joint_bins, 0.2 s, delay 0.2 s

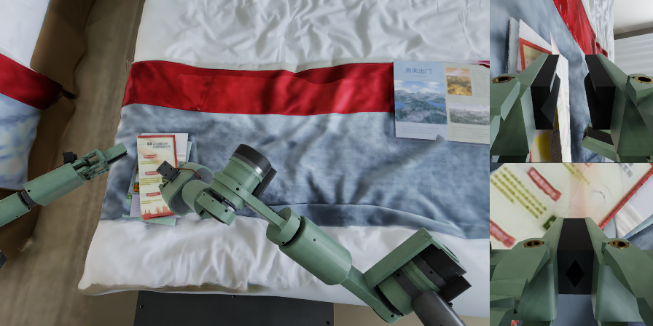R joints 149 -104 -121 -67 29 79 4, 460 152 44, 32 47 -82, 82 -57 -1, 0. L joints 88 57 -55 -94 12 -4 -123, 507 281 62, 64 -71 -29, 1 -38 93, 17. Camera 302 -70 734, 27 7 -96, 7 -100 -6

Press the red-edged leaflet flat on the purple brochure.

128 128 128 128 128 128 128 0 128 128 128 128 128 127 128 62
